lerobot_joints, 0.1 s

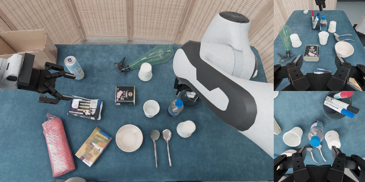R joints -8 -11 14 -140 10 115 -28, 389 -179 215, -25 8 -97, -27 -96 -1, 55. L joints 2 -15 25 -146 -45 103 89, 381 248 262, 7 -82 -57, -100 -8 -1, 70. Camera 148 10 848, 37 0 -93, 5 -100 1
{"right_j1.pos": -7.5, "right_j2.pos": -11.4, "right_j3.pos": 14.0, "right_j4.pos": -140.3, "right_j5.pos": 9.5, "right_j6.pos": 114.9, "right_j7.pos": -28.5, "right_grip.pos": 64, "left_j1.pos": 1.9, "left_j2.pos": -14.6, "left_j3.pos": 24.8, "left_j4.pos": -146.3, "left_j5.pos": -45.5, "left_j6.pos": 103.0, "left_j7.pos": 89.1, "left_grip.pos": 83}

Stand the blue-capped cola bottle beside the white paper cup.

{"right_j1.pos": -8.8, "right_j2.pos": -14.8, "right_j3.pos": 12.2, "right_j4.pos": -139.8, "right_j5.pos": 8.7, "right_j6.pos": 110.4, "right_j7.pos": -30.8, "right_grip.pos": 64, "left_j1.pos": 1.9, "left_j2.pos": -14.6, "left_j3.pos": 24.8, "left_j4.pos": -146.3, "left_j5.pos": -45.5, "left_j6.pos": 103.0, "left_j7.pos": 89.1, "left_grip.pos": 83}
